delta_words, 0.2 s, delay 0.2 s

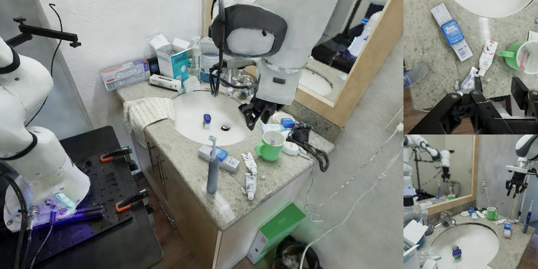R 155 381 442, 1 97 22, 88 -11 46, 42. Camera 606, 1 70 72, 100 -2 0

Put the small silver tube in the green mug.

R right 10 down 19 near 45 tipaway 11 cw 11 tipleft 5 open 1
